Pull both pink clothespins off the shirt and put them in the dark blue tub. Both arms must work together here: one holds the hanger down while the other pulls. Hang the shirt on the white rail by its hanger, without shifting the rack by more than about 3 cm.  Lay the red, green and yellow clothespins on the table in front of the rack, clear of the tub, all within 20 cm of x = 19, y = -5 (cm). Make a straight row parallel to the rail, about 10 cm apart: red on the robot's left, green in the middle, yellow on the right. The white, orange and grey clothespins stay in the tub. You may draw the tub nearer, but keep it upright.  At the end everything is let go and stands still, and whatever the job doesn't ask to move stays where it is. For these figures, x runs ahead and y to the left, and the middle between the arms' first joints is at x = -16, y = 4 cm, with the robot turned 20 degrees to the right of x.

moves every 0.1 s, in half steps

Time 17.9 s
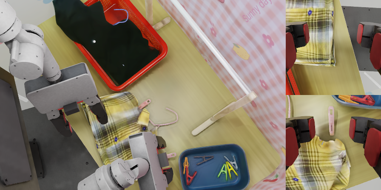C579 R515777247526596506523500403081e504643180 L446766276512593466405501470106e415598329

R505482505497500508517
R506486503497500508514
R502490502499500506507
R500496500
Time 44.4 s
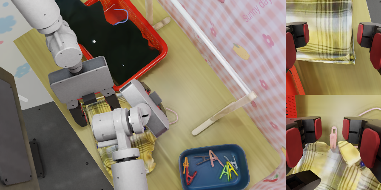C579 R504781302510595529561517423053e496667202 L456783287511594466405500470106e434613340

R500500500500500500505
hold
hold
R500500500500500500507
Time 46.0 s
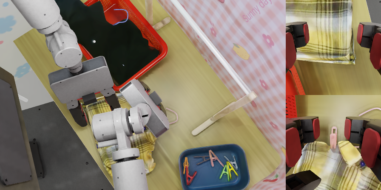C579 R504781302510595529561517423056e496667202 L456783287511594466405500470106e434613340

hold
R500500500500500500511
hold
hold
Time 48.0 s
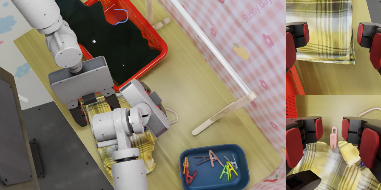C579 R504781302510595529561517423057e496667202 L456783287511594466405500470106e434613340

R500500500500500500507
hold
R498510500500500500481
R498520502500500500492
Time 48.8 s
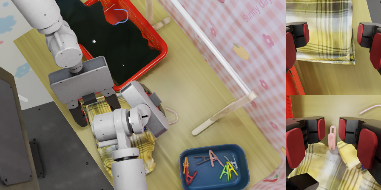C579 R504786302510595529560517422029e495670202 L456783287511594466405500470106e434613340

R498514502e496524501
R498512502500500500516e496526499
R498510500
R498508502
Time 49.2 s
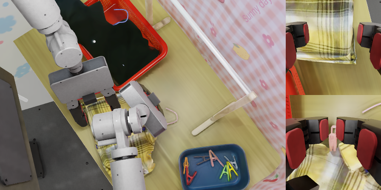C579 R503788302510595529560517422031e494673202 L456783287511594466405500470106e434613340

R498510502500500500512
R500510500
R498508502
R498508502500500500505 L500502500
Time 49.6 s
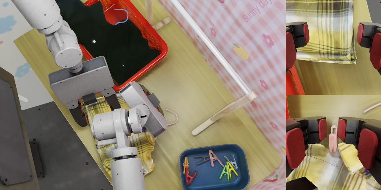C579 R503790302510595528560517422036e494675203 L456783287511594466405500470106e434613340

R498508500500500500506e496518497
R500506500e496520497
R500506500500500500494
R500506500500500500512
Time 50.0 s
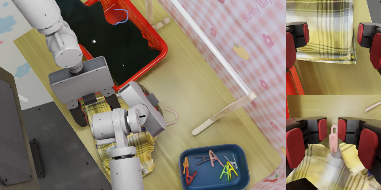C579 R502791303510595529560517422029e493677203 L456783287511594466405500470106e434613340

R500504500
R500504500
R500504502
R500504502500500500506
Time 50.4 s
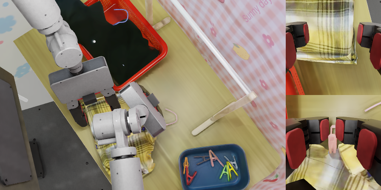C579 R502792302510595528560517422025e493678203 L456783287511594466405500470106e434613340

R500504500500500500516e496516497
R498504500500500500484e496518497
R498506500500500500481 L500502500
R500504500500500500508
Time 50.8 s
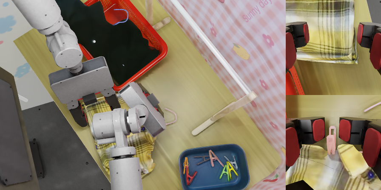C579 R502793303510595528561517422016e492680203 L456783287511594466405500470106e434613340

R500502500500500500484
R500502500500500500487
hold
L500502500
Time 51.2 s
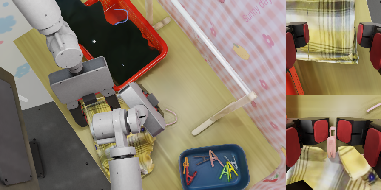C579 R502793303510595529561517422003e492681203 L456783287511594466405500470106e435614340

hold
hold
Re498512498
Re498512498
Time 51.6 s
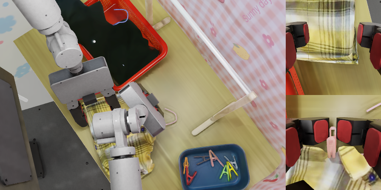C579 R502793303510595529561517422003e492681203 L456784287511594466405500470106e435614340

hold
hold
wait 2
L500502500
L500504500
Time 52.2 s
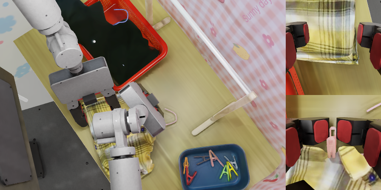C579 R502793303510595529561517422003e492682203 L456784287511594466405500470106e435614340

L500506500
L500506500
L498506500
L500504502
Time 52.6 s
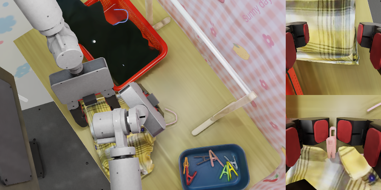C579 R502793303510595529561517422003e492682203 L456785286511594466404501471106e436615340

hold
hold
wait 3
R508494503
R515488508
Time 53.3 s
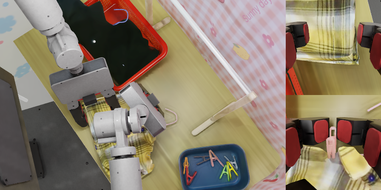C579 R503793303510595528560517422003e492682203 L456785287511594466404501471106e436615340

R517486509
R517486509
R517484511
R517484511
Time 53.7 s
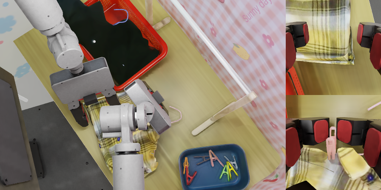C579 R507790305510595528560517422003e491679205 L457785287512594467405501470106e436615340

R510478504
R505474497
R501472494
R501472494
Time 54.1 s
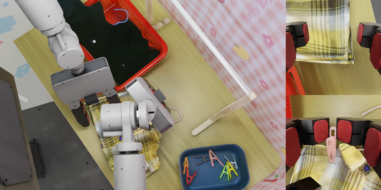C579 R507785305510595529561517422003e492677205 L457785287512593467405501470106e436615340

R501478494
R499478494
R499474492e507498491
R499472492e507498491
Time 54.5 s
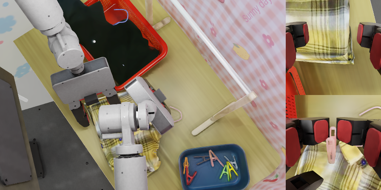C579 R507779304510595529561517422003e494675203 L457785287512593467405501470106e436615340

R499474492
R497474491
R499472492
R499478494
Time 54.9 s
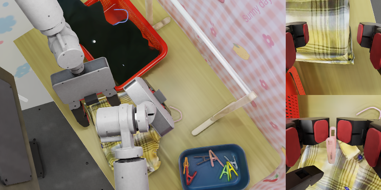C579 R507774302510595529561517422003e495673202 L457785287512593467405501470106e436615340

R499476494
R497474491
R499474494
R499486496
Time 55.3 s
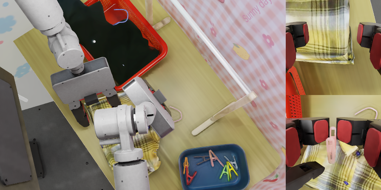C579 R507769301510595529561517422003e496670201 L457785287512593467405501470106e436615340

hold
hold
hold
R503502496500502498498e500500498
R513508484496506497498e502500498
